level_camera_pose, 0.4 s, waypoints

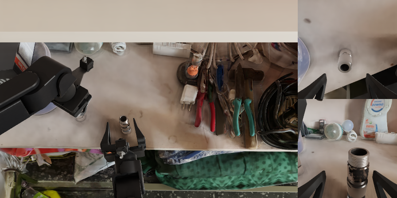R -89 683 255, -16 0 99, 99 0 16, 68. L -214 645 294, 0 100 1, 86 0 -52, 58. Camera 728, -2 90 44, 100 2 0
R478671314484500599599500516068 L446661324500600501586500448058

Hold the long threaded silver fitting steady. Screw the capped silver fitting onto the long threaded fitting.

R479671313484500599599501516057 L446666324501600502586500448058
